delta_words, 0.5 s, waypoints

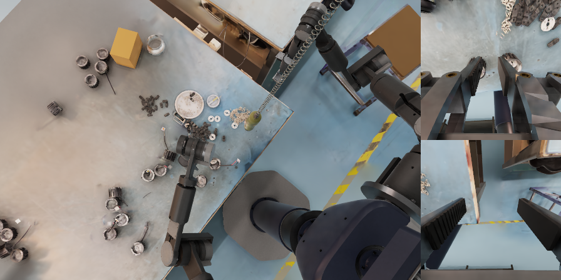R 303 1261 433, 5 100 -3, 66 -1 75, 74. L -28 1285 82, 12 99 -11, 73 -1 69, 25. Camera 1376, 1 99 14, 100 -1 0

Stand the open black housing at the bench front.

R right 1 away 2 L left 52 up 35 near 30 tipaway 3 cw 45 tipleft 2 close 1
